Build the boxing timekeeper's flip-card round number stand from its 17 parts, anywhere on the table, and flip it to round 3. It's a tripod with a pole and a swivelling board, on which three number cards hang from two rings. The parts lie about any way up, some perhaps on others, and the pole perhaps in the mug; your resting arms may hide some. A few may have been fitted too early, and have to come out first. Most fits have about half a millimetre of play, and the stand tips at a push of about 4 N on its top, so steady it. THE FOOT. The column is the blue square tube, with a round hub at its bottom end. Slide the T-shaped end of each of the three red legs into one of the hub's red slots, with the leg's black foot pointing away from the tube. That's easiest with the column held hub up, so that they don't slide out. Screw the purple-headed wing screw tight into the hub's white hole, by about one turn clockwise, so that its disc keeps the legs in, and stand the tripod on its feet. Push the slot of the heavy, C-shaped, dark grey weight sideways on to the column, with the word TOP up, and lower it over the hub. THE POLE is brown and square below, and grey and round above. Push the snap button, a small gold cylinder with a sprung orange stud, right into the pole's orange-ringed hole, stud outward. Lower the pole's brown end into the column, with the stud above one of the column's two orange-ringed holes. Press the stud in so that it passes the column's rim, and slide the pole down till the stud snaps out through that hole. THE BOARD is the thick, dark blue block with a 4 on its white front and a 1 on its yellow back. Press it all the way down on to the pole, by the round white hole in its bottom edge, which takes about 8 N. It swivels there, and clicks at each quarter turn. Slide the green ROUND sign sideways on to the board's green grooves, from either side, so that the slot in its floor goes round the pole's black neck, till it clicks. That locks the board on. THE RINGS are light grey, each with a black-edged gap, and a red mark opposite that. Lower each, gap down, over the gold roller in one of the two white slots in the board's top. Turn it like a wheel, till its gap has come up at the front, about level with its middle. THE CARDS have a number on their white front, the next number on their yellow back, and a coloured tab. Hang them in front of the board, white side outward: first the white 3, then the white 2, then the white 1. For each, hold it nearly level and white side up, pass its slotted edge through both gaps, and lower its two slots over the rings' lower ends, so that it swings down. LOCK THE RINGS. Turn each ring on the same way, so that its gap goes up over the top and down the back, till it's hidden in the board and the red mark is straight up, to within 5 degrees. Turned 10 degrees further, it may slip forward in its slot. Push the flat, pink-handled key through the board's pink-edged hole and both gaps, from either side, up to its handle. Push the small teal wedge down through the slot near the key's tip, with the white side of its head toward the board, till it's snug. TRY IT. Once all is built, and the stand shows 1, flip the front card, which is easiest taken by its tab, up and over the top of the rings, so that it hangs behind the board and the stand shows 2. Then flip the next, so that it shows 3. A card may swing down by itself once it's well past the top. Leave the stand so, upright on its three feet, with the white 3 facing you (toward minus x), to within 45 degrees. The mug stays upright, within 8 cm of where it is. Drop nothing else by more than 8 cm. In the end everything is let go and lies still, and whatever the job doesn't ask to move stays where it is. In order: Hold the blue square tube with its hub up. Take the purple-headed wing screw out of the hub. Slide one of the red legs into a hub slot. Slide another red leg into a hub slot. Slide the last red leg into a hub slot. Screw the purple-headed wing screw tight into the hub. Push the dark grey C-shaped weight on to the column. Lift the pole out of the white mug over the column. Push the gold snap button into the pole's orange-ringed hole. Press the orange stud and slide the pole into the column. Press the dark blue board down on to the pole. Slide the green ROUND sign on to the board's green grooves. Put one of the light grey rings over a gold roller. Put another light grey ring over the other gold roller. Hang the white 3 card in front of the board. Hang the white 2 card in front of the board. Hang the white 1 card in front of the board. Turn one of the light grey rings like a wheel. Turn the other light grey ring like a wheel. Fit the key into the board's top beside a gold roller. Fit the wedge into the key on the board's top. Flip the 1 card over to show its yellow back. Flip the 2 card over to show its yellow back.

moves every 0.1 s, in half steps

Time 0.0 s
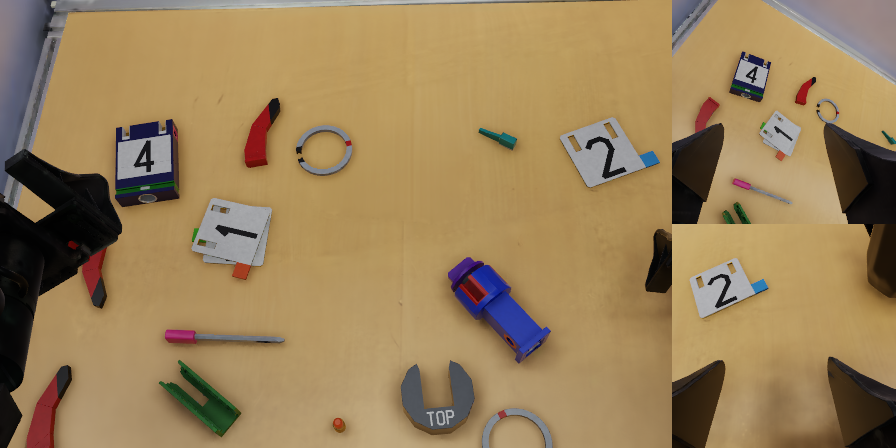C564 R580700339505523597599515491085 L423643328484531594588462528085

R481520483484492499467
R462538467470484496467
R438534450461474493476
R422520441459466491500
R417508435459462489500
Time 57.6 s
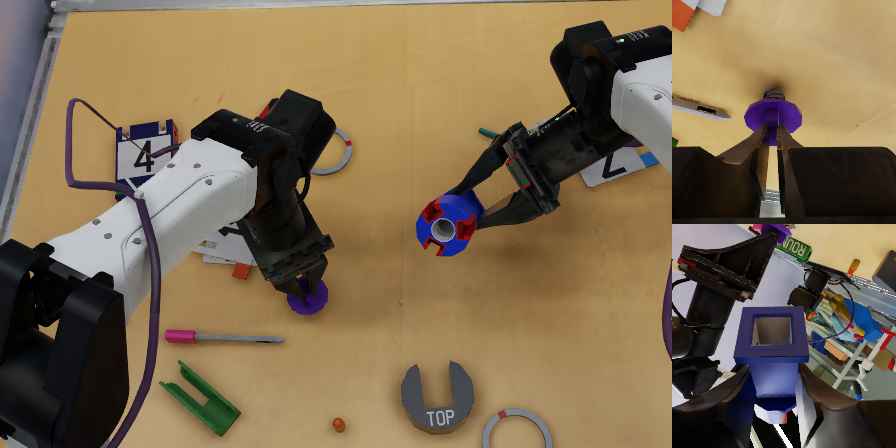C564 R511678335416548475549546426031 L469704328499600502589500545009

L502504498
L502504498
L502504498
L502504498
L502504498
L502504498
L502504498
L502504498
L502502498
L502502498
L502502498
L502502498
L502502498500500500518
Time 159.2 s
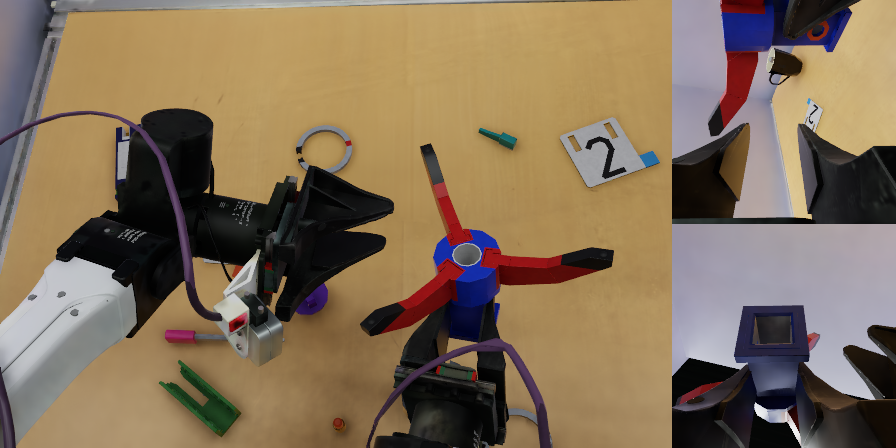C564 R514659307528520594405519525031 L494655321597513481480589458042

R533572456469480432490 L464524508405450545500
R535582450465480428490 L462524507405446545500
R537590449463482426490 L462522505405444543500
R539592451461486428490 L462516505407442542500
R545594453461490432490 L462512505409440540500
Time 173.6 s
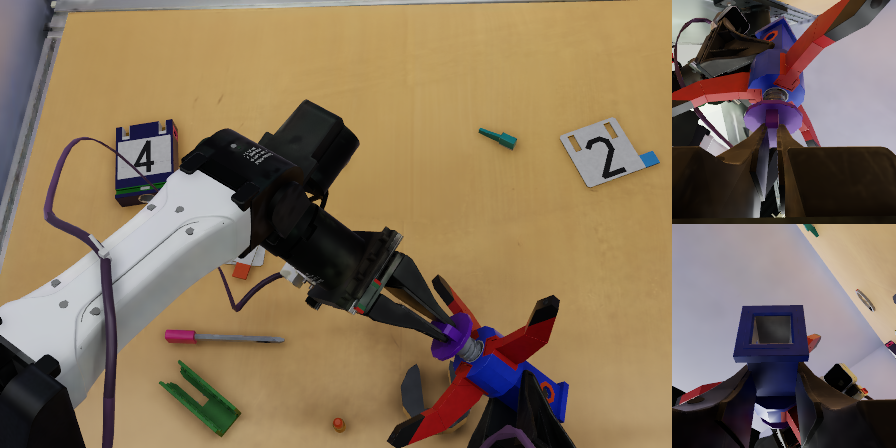C564 R524679293527527592434575497031 L506666301570560461557487581009

L506504500539534477492
L510506501544538475492
L512508501544540475492
L514512501545540477492
L516514499545540477492
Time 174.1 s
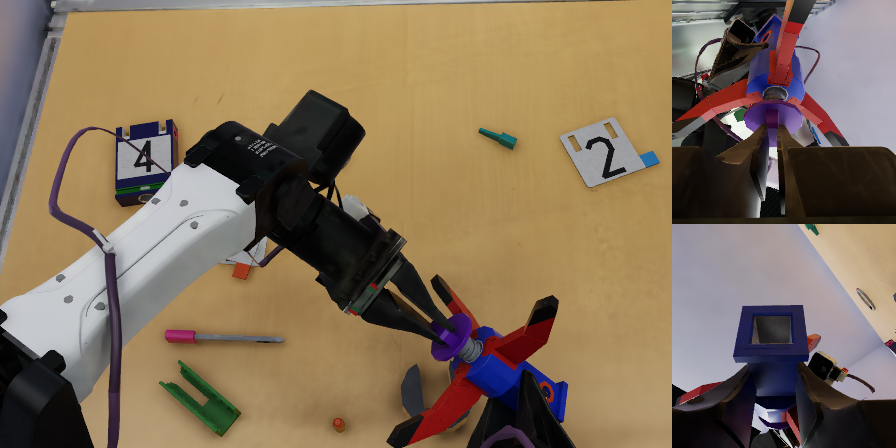C564 R524679293527527593434575497031 L506665301571560462566461564009

L516514499545540477492
L518516497545540477492
L520518495545542477492
L520520495545542479492
L520522493545544479492
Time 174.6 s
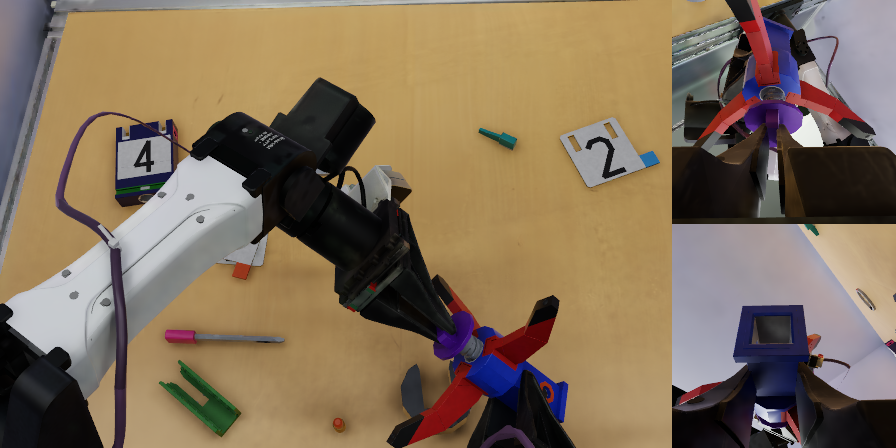C564 R524679293527527592433574498031 L507665302572559464569439538009

L520522493545544479492
L517522491545544479492
L517520491545544479492
L517520491545544479492
L517520491545544479492
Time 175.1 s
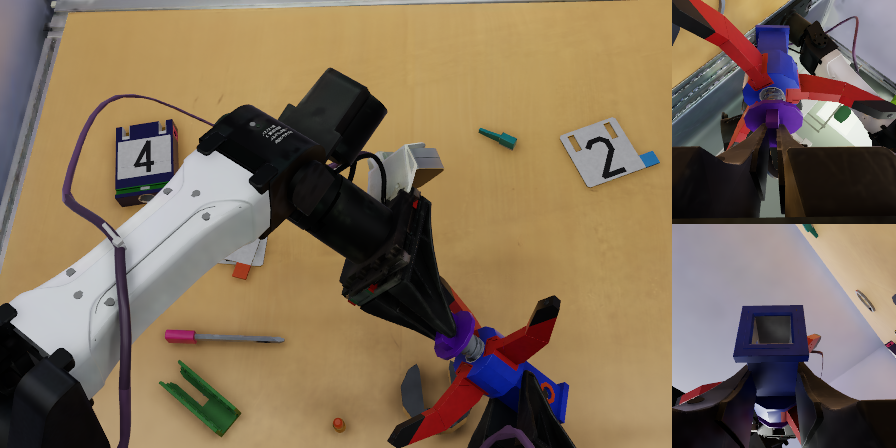C564 R524679293527528592433574497031 L508664302572560465565424506008

L517520491543546479492
L517520491543546479492
L519520491543546479492
L517518491543544477492
L519516491543544477492
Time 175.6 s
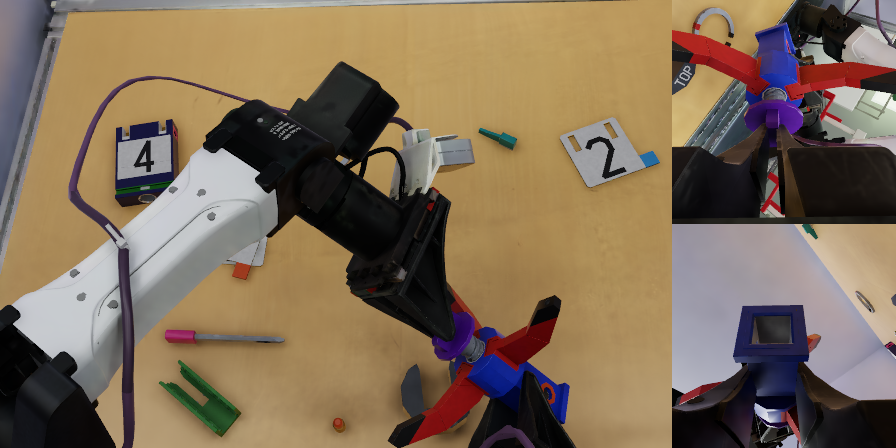C564 R525680293527528592433574497031 L508665302572560465554420473008

L519516491543544477492
R498496502 L519514491545544477492
R498496502 L521512491544544475492
R498494502 L521510491546546475492
R496494500 L521508489548546475492
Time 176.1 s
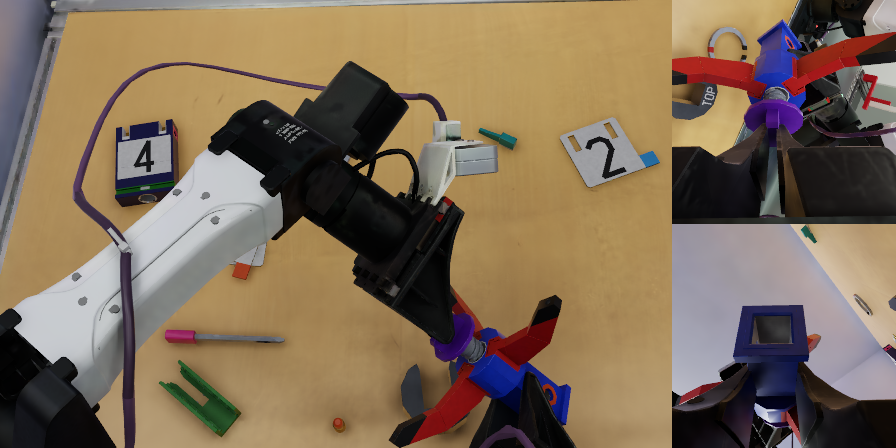C564 R525680293528529591434575497031 L508666302572560465536424446009

R496492500 L521506489548546475492
R496492502 L519506489548546475492
R496492502 L519506489548546475492
R496492502 L517506491550546473492
R494492502504496500490 L519506491550546473492
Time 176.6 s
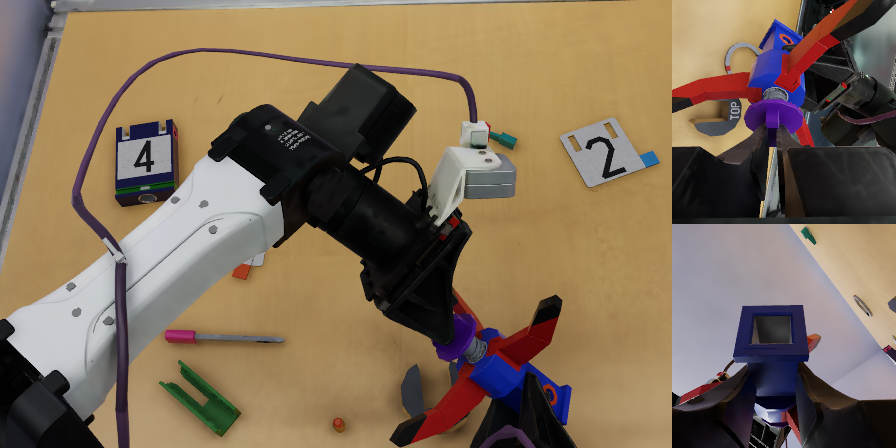C564 R525680293528529591434575497031 L509665302572559464513438423008

R494492502 L519506489550544473492
R494492502504496500490 L517506491548544473492
L510502497548540473492
L506498500548540473492
L506498500550540473492
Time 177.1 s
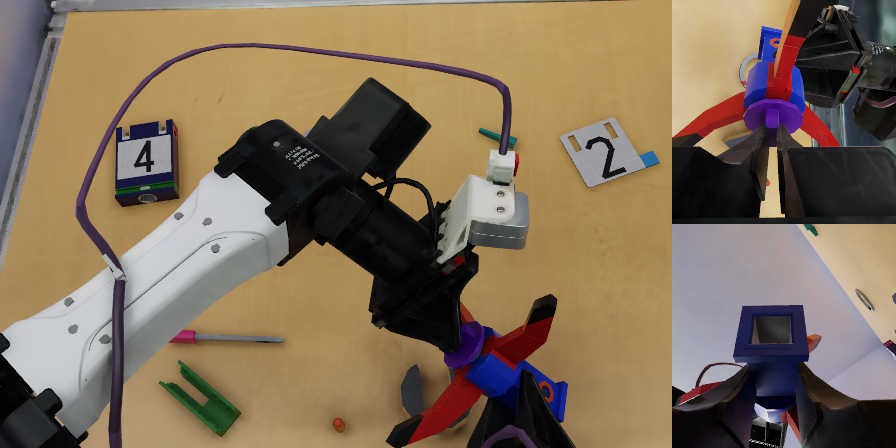C564 R524679293527527593434575497031 L510666300572559463487459410009

L506500500550540471492
L508500499550540471492
L508500499550540473492
L508500499548540473492
L508500499548540473492
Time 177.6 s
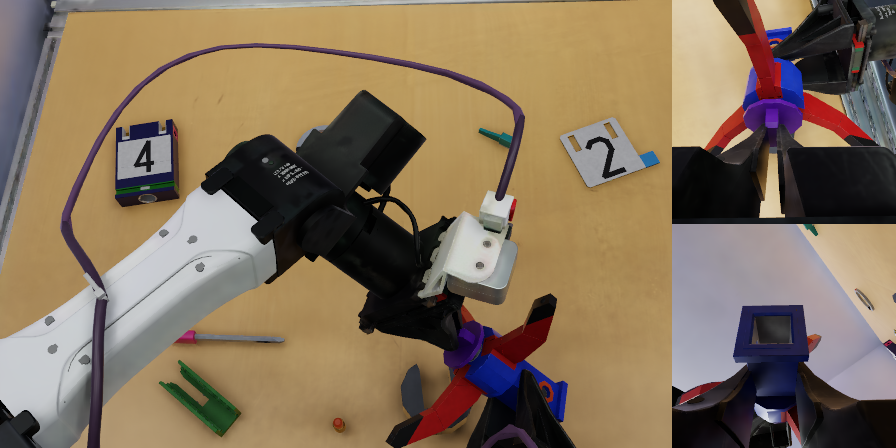C564 R524679293526527593434575497031 L510666299572558463464486408009

L508500499550540473492
L510502499548540473492
L510500499548540473492
L510500499548540473492
L510502497548540473492
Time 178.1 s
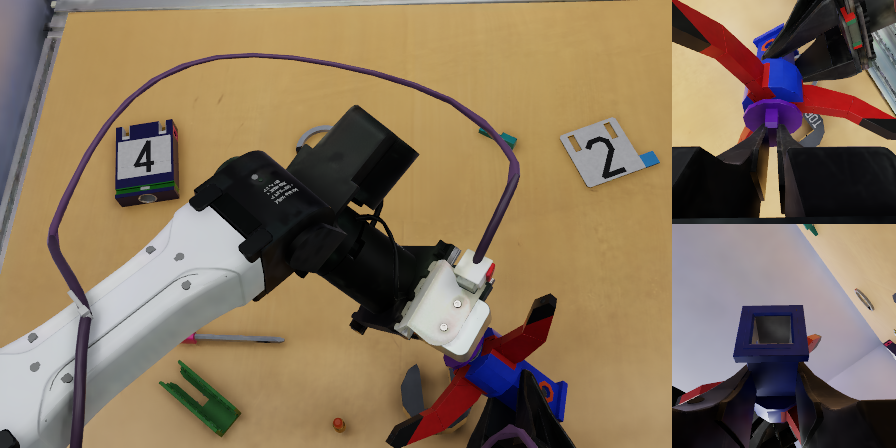C564 R524679293526527593434575497031 L510666299572558462445514417009

L510502497550540471492
L508502497548540473492
L508502497546538473492
L506502498537532479492
L506504496529526484492
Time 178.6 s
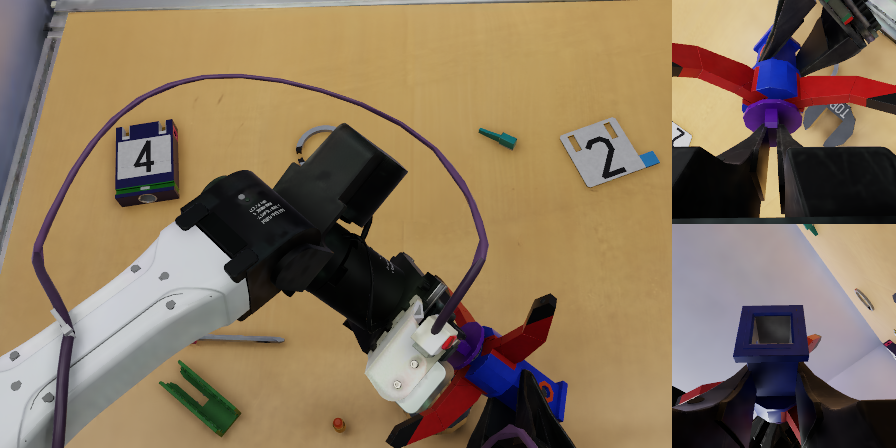C564 R524679293526527593434575497031 L510666298572558462435538434008

L506504496517518489492
L506504496511512491492
L506502496506508494492
L506502496504506496492
L506502496502506498492
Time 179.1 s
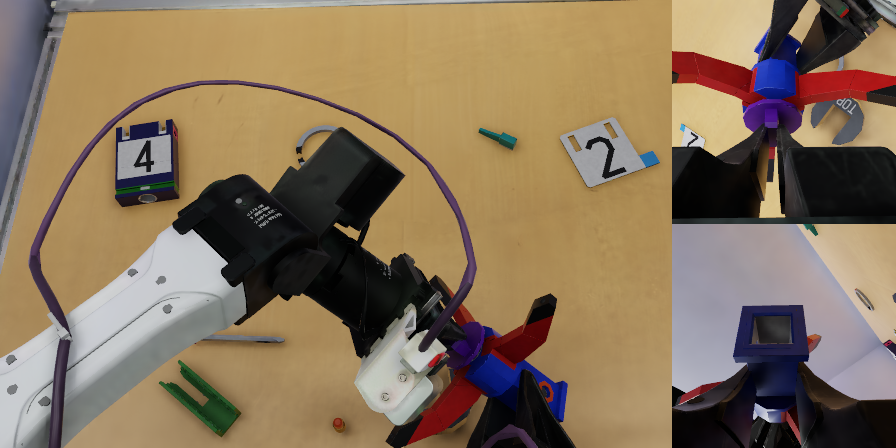C564 R524679293526527593434575497031 L510666298572558462433545441009

L506502498502506498492
L506502498
L506502498
L506502498
L506502498
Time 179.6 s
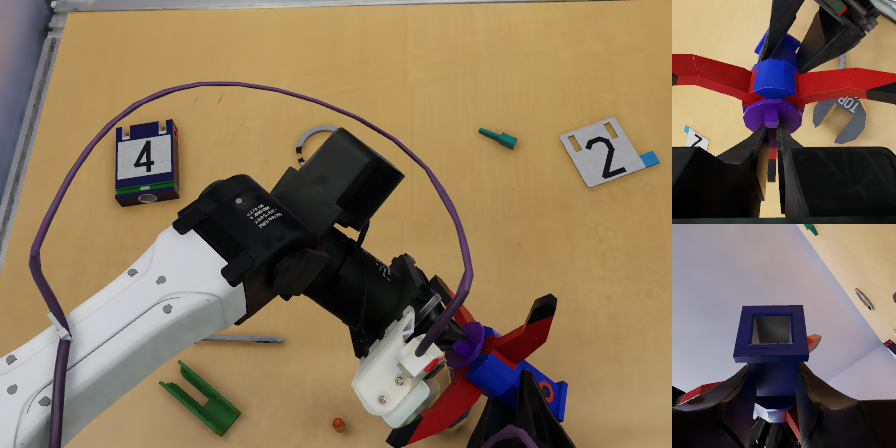C564 R524679293526527593434575497031 L510666298572558462433547443009

L504502498
L504502498
L504502498
L504502498498500500522
L504502498498500500522
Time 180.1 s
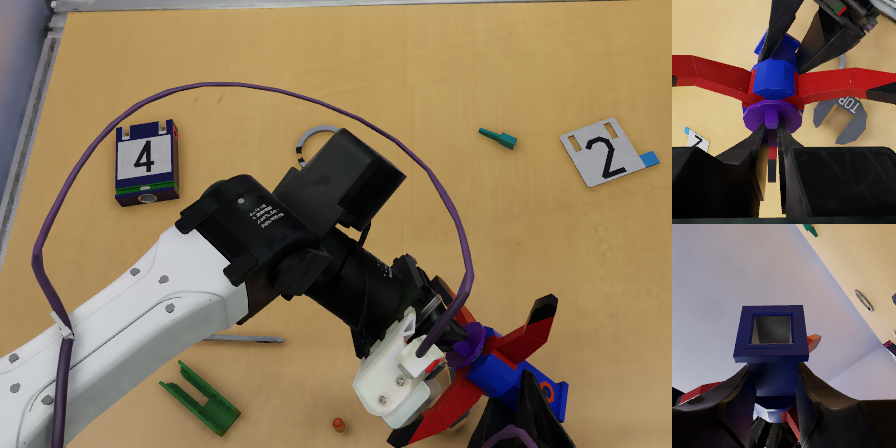C564 R524679293527528592434575497031 L510667298572558461432546443018

L502500498498500500520
L498498504
L498498504
L498498504
L498498504
L480490507496496502500
L463482511492496505500
L459478513479484511500
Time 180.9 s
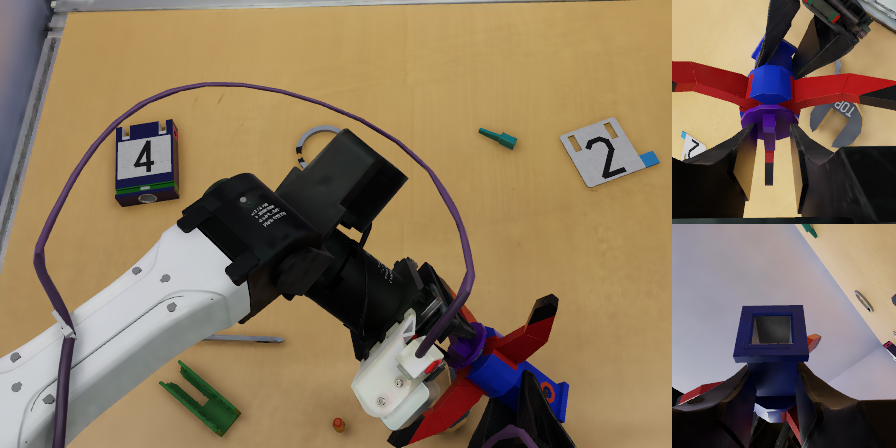C564 R524679293527528592434575497031 L509665298571557460432545442029

L459480515467472518500
L466490508444454534500
L472498502423440545500
L476498502409428554500
L476498504404422557500
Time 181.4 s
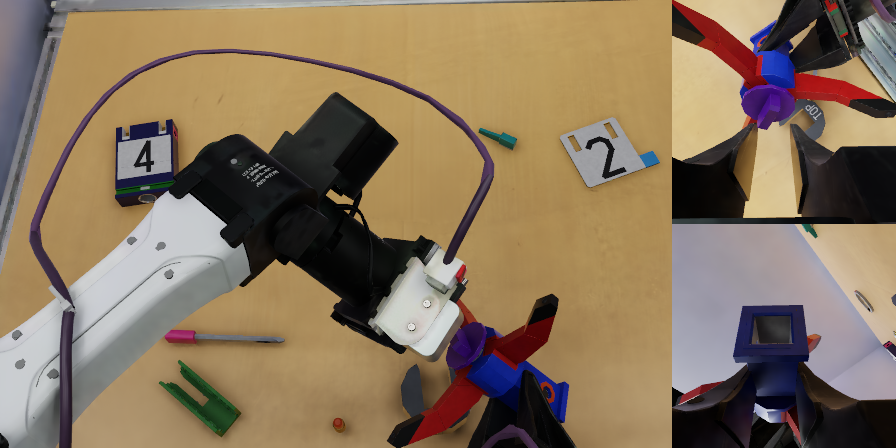C564 R524679293527528592434575497031 L507663299572557460446509417029

L476496502402420559500
L478492503402420557500
L480492503402420557500
L484490505404420557500
L486490505404420557500
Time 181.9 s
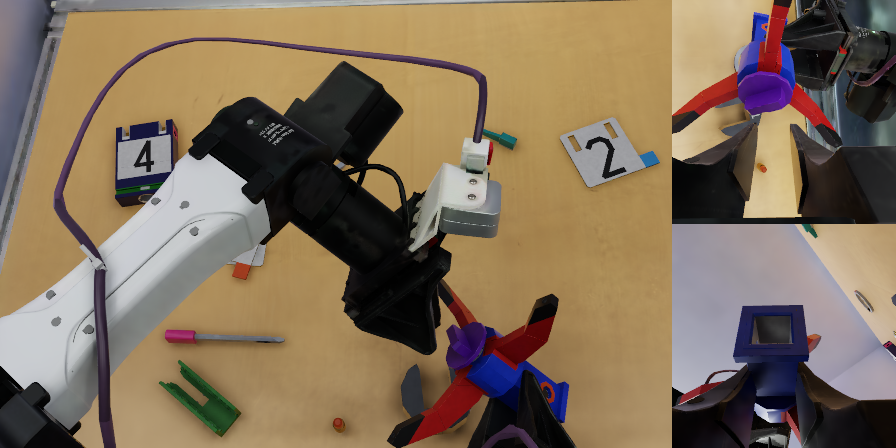C564 R524679293527528592434575497031 L505663300571558460492449414029

L490490507404420557500
L490490507403420555500
L493492511403420555500
L495492510405420555500
L497494512405420555500
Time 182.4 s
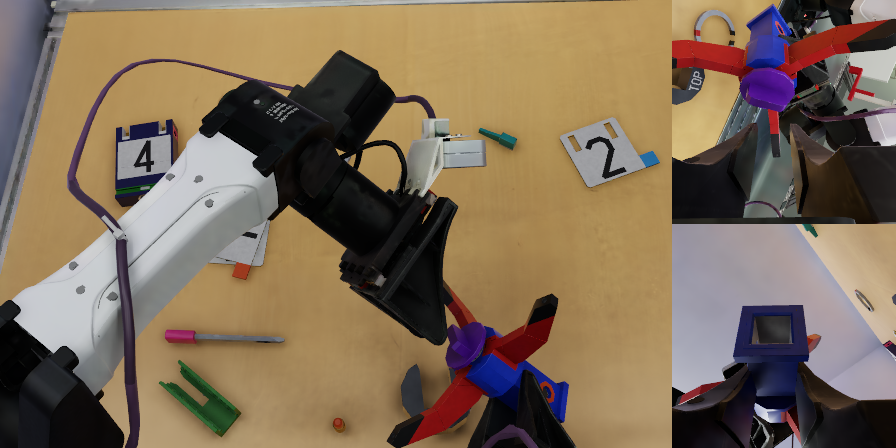C564 R524679293527527592434575497031 L506662301571558460543419461029

L499498512405420555500
L499504512403420555500
L497512512407424554500
L497516514411426552500
L495514512425436545500
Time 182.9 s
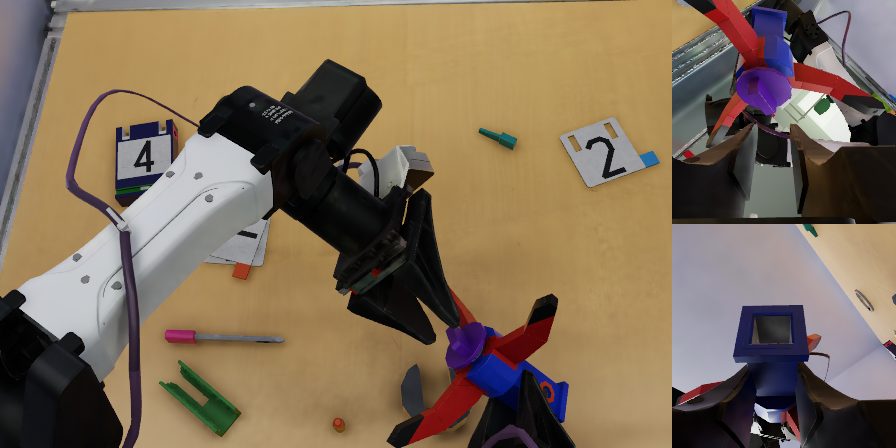C564 R524679293527527592434575497031 L507662302571557459568430522029

L493514511436446538500
L491508509456460527500
L488502505473472518500
L486500505485482511500
L484496503495488508500
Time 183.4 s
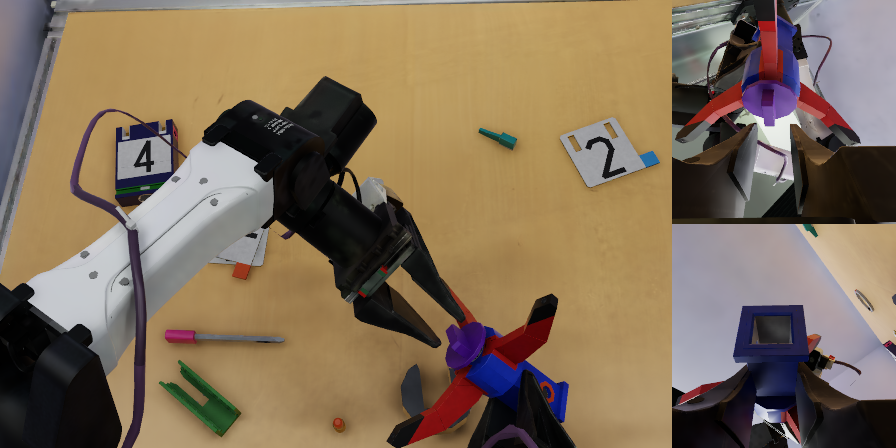C564 R524679293527527592434575497031 L507665303570557458570454554029

L484494503498492504500
L484494503500492504500
L484494503502494504500
L484494501502494504500
L486494501504496502500
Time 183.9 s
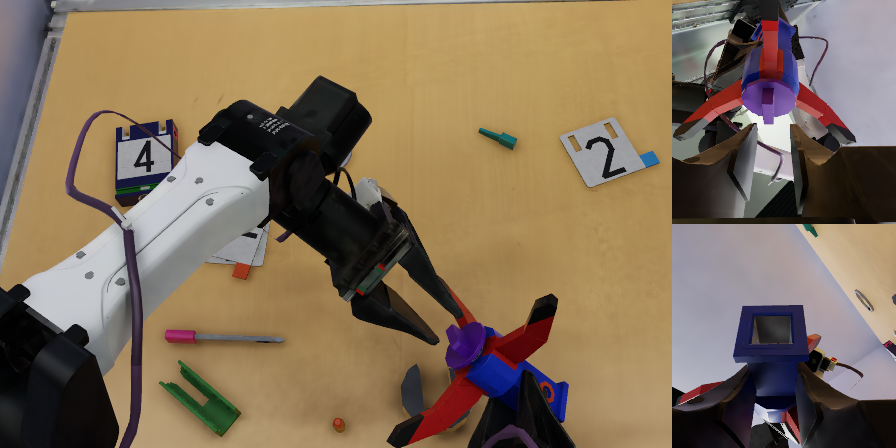C564 R524679293527527592434575497031 L506664303571557459569455557029

L488496499
L494500500
L498506500
L498510502
L500510502
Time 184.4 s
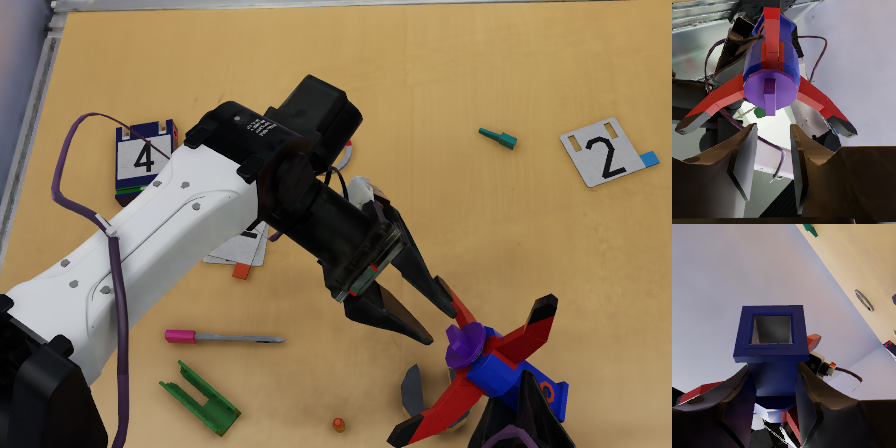C564 R524679293527527592434575497031 L505663303571558460568454557029

L500506502
L500506502
hold
hold
hold
L510508497498498498500
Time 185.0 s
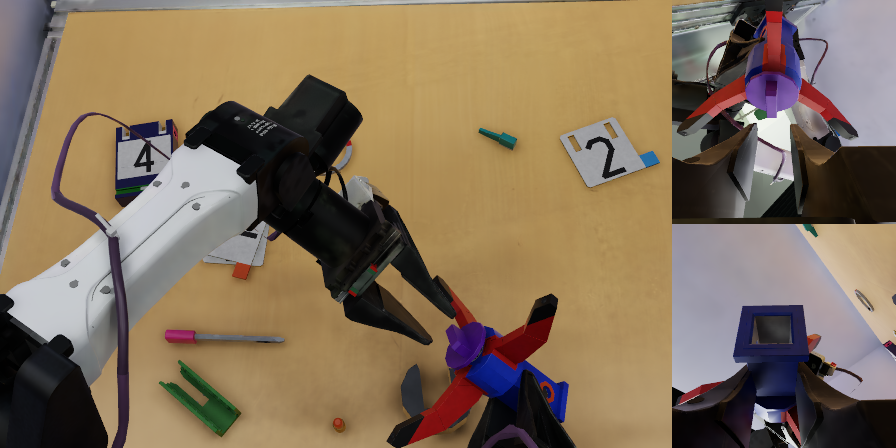C564 R524679293527527592434575497031 L505664303571558461569454557029

L518514497496496498500
L522514497496496496500
L522508493
L521502491
L521502485
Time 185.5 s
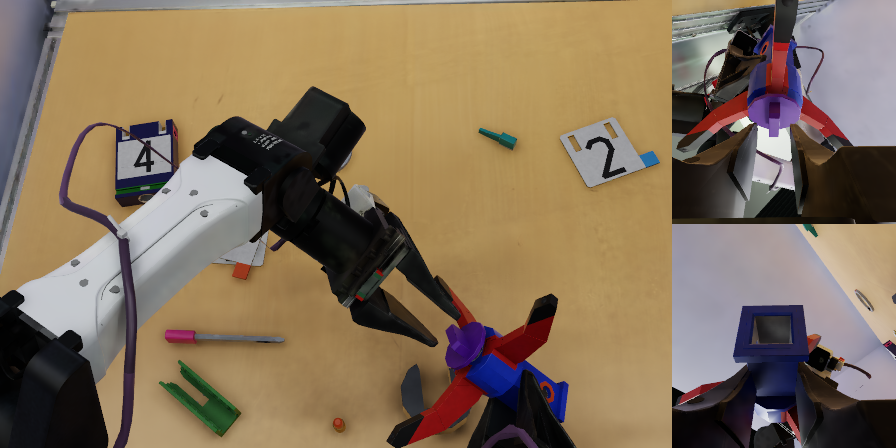C564 R524679293527527592434575497031 L507668304572558462567456560029

L521498481500504498500
L519496479
L517494481
L513494485
L509492487
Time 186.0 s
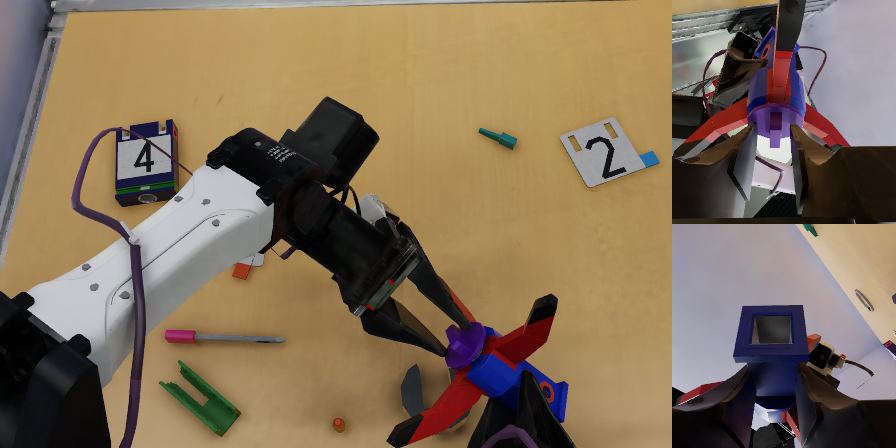C564 R524679293527527592434575497031 L509669302572558461568457560029

L507490489
L505492490
L505490490
L505490490
L504490494
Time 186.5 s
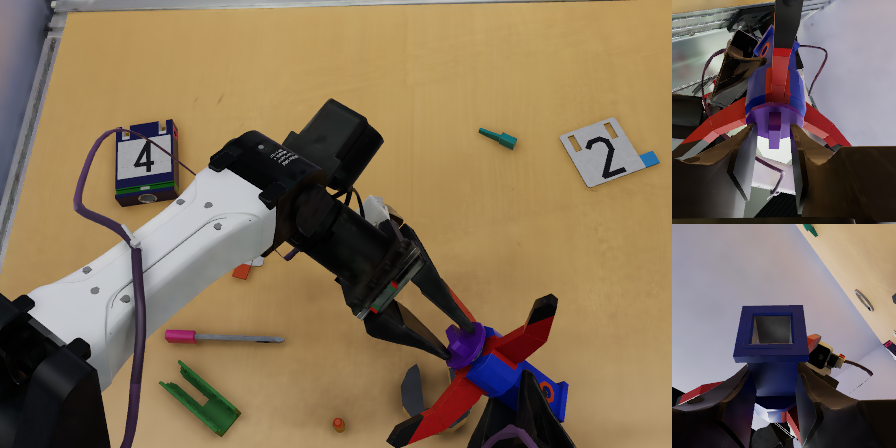C564 R524679293527527592434575497031 L509669301572558461568456559029

L502494496
hold
hold
hold
L500502500498500500470
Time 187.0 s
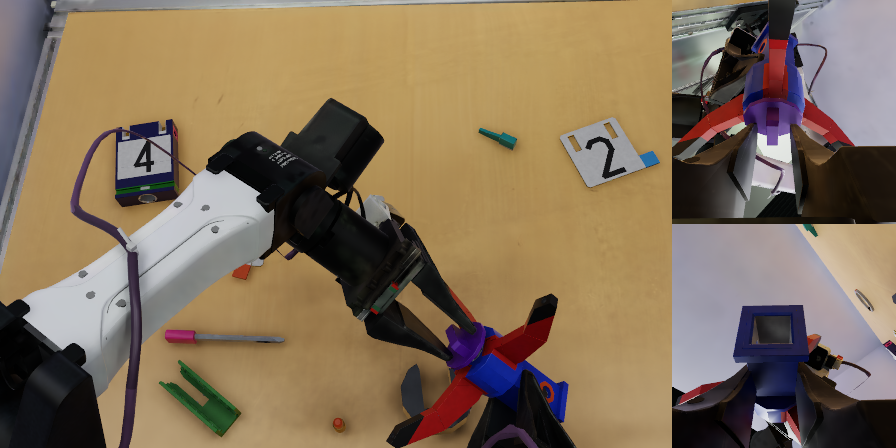C564 R524679293527527592434575497031 L510668300572558461568455559024

L500502500498500500470
L500502500498500500481
L500500500500502500492
L500500500500502500492
L500500500500502500492
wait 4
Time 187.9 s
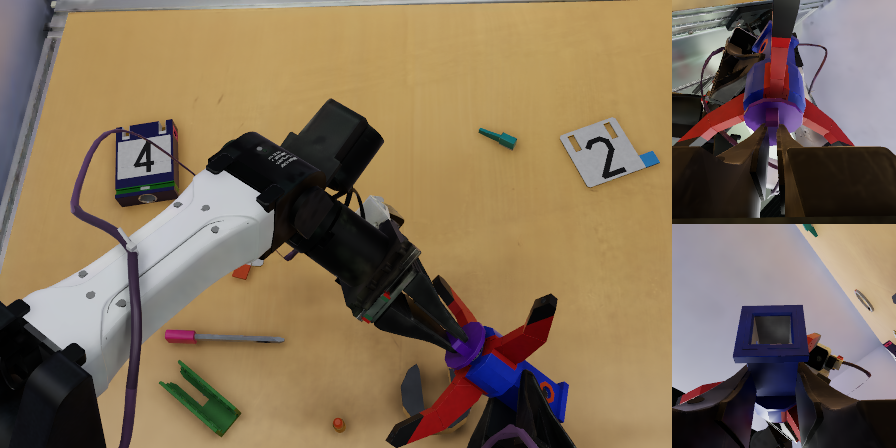C564 R524679293527527592434575497031 L509668300572558461568456559008

L500502500510510499492
L498504498522518499492
L500504498532526492492
L502504498539530485492
L502506498541534481492
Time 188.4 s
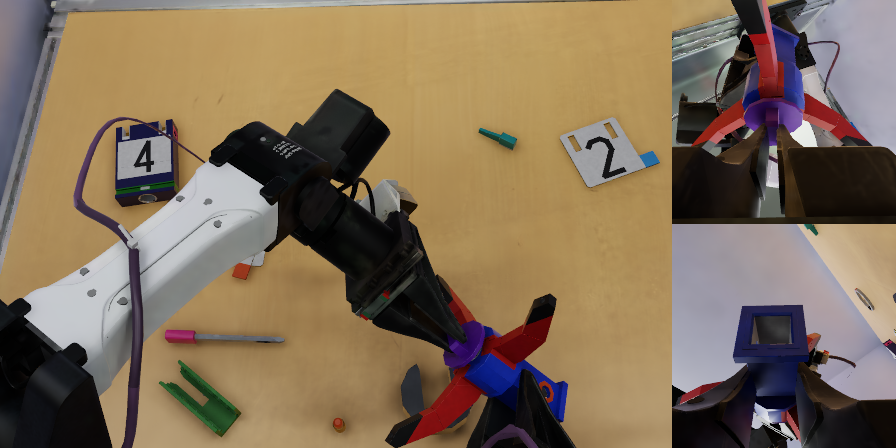C564 R524679293526527593434575497031 L509667301570560462571444543009

L502506498541534479492
L504506500541534479492
L504506500541534479492
L504506500541536479492
L504506500541536477492
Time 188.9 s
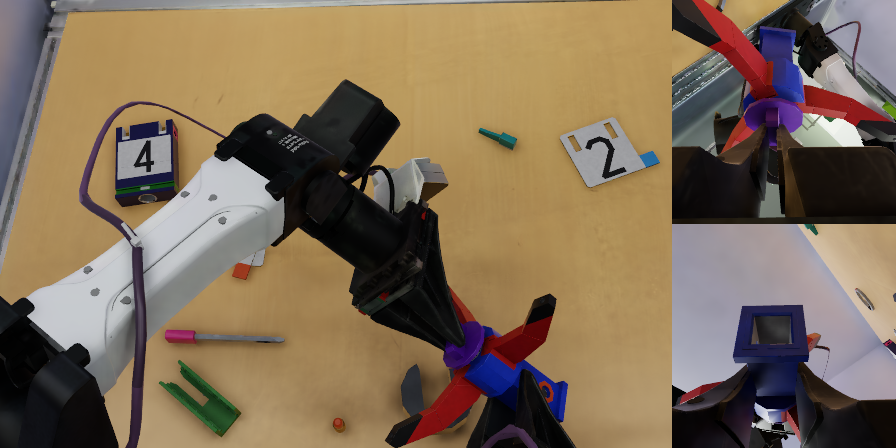C564 R524679293526527593434575497031 L510667301571560463568428513009

L504506500541536477492
L504506498541534477492
L504506498543534477492
L504506498543534477492
L504506498543536477492
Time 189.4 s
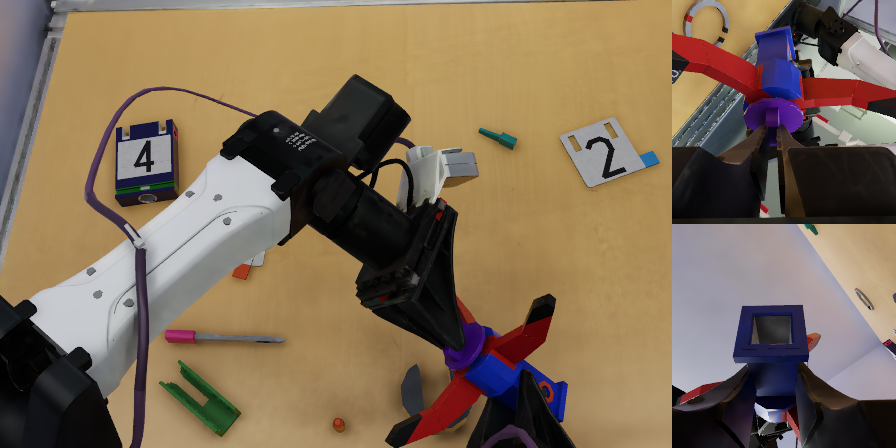C564 R524679293526527593434575497031 L510667300571559463557420482009

L502504500543536477492
L502504500545536477492
L502504500545534477492
L502504500545534477492
L502502500545534477492
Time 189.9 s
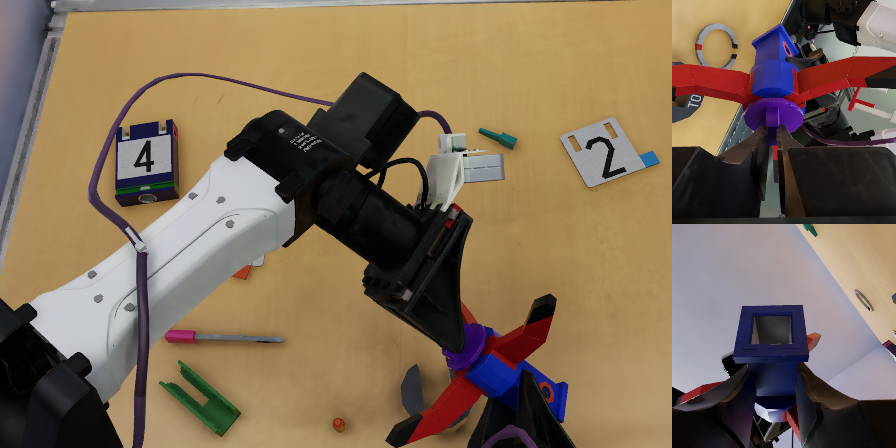C564 R524679293527528592434575497031 L511667300572558462539420454009

L502502500547534477492
L500500500549534477492
L500498500551534477492
L500498500551534477492
L500498500551534477492
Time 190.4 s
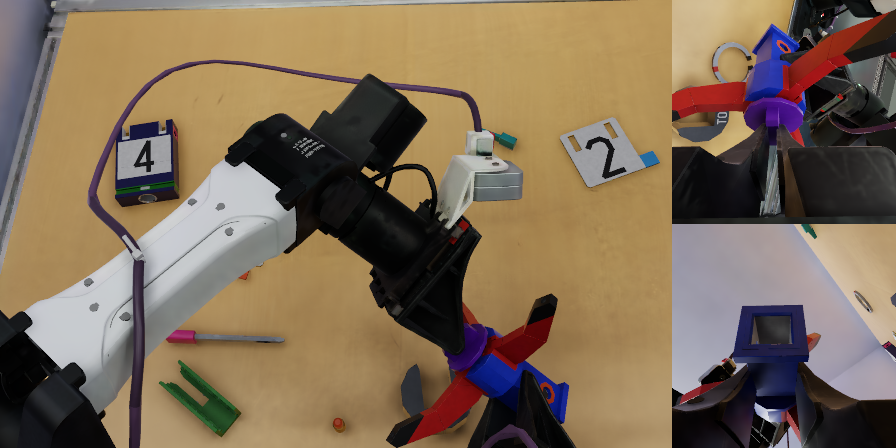C564 R524680293527528592434575497031 L511667300573557461517431430009

L500498500551534477492
L500498500551534477492
L500500500549534477492
L500500500549534477492
L500500500548534475492
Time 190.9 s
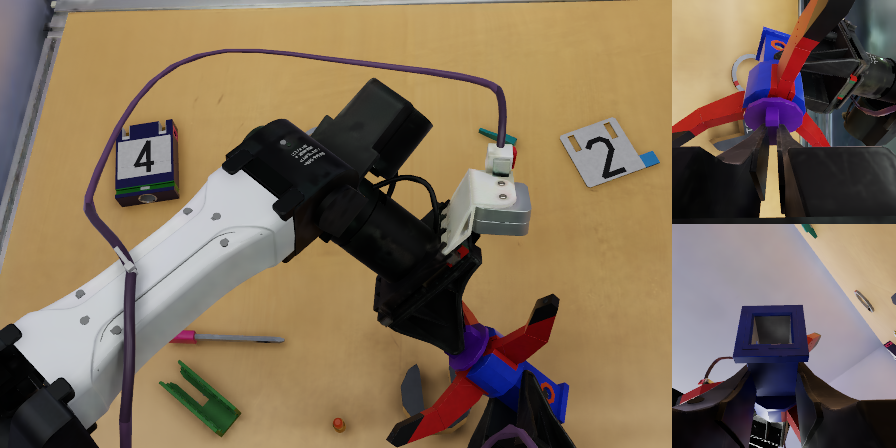C564 R524679293527528592433574497031 L511667300572557461493450414009

L500500500548534475492
L500500500548532475492
L500500500548532475492
L500500500548532473492
L500500500548534473492
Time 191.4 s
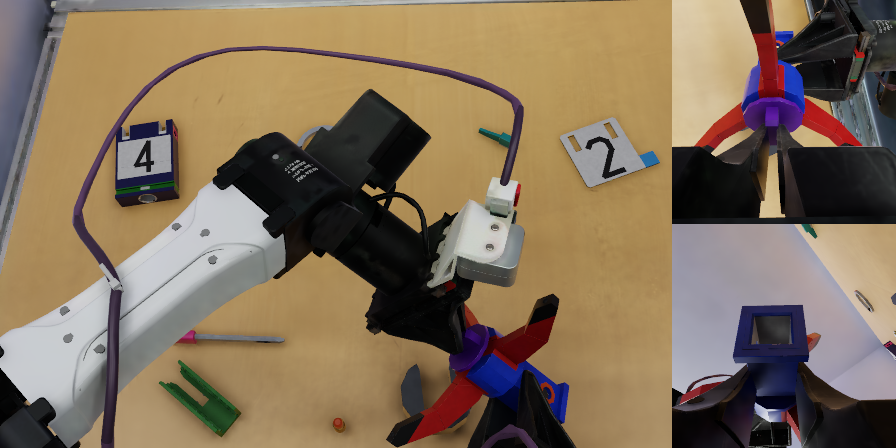C564 R524680293527528592433575497031 L511667299572557461470476408009

L500500500548534473492
L500498500548534473492
L500498500546534473492
L500498500546534473492
L500500500546534473492
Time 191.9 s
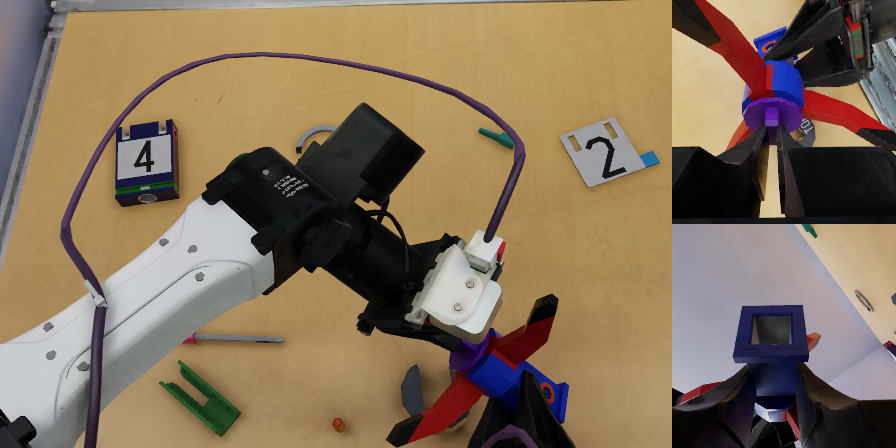C564 R524679293527528592434575497031 L511667299572557460450504414009

L500500500546534473492
L500498500546534473492
L500500500546532473492
L502500500546532473492
L500500500544532473492
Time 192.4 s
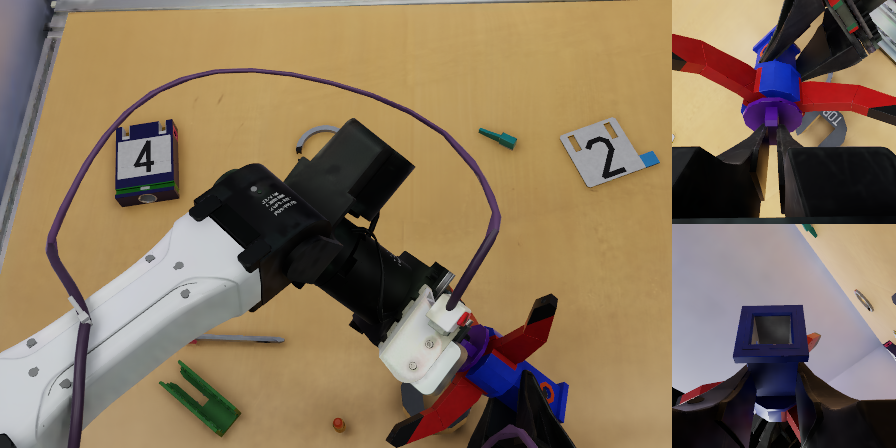C564 R524679293527528592434575497031 L511667298572556460436532430009

L500500500542532475492
L500502498535526480492
L498502496527520484492
L498502498517512489492
L498502498510506493492
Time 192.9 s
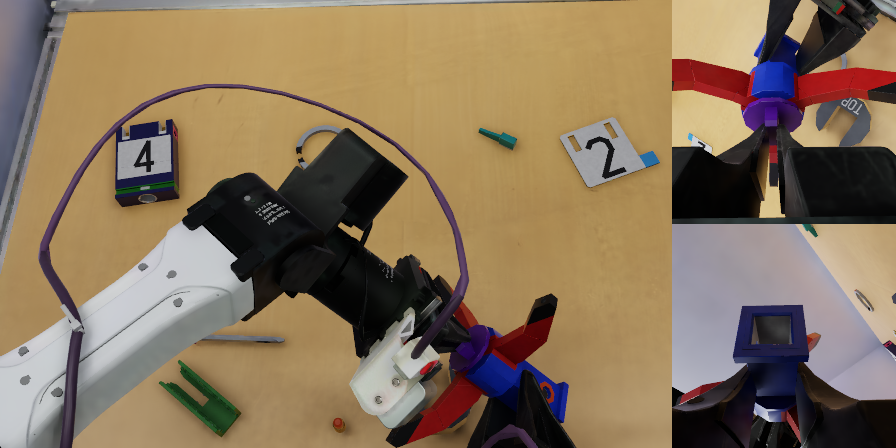C564 R524679293527528592434575497031 L511667298572557460431549446009

L498502498504502496492
hold
hold
hold
hold
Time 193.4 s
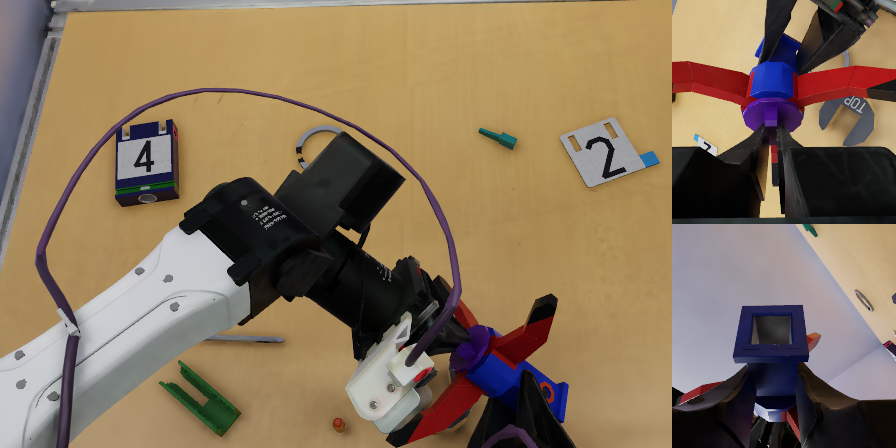C564 R524679293527528592434575497031 L511667298572556460432551448008

hold
hold
hold
L500500498498500500522
L500500498498500500522
L500500498498500500520
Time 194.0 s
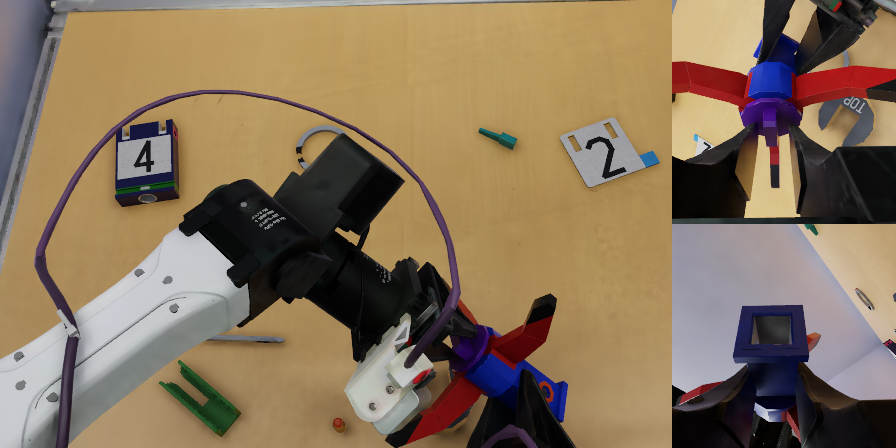C564 R524679293526527593434575497031 L511668298572556460432551448028

hold
R504502498
R504502498
R504502500
R504502500 L482492503496498502500
R504502500 L462484507492498505500
L460480509479486513500
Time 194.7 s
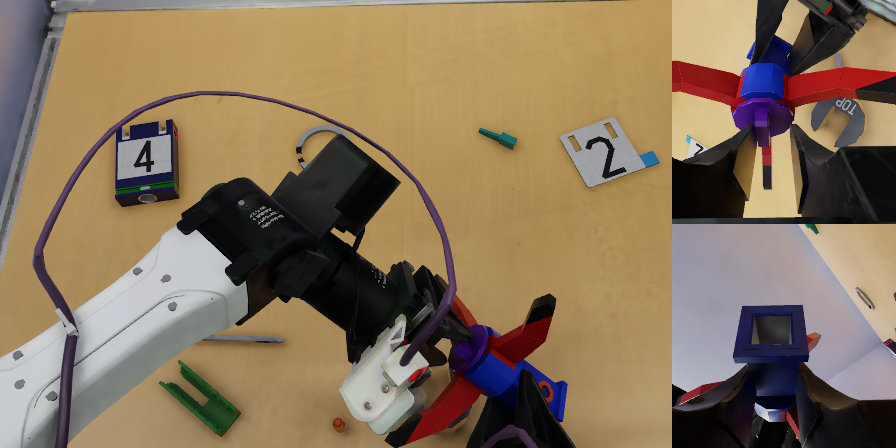C564 R524679293526527593434575497031 L508668298572556458431548446029

R504502500 L465474516469474518500
R504502500 L477476512448458530500
L484486505427444541500
L488492507411434550500
L493498509403428555500
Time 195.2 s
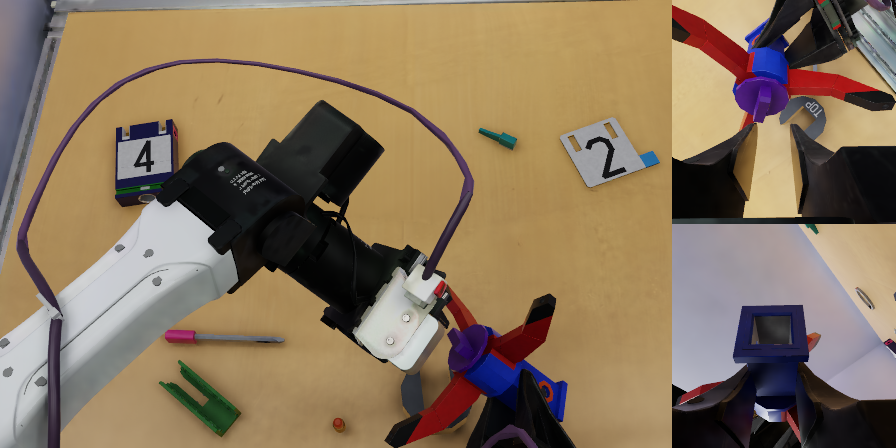C564 R524679293526527593434575497031 L505664299572556459443514419029

L493500509402426557500
L492496507402424557500
L497494508404424557500
L499492510403424555500
R502504500 L501494512403424555500
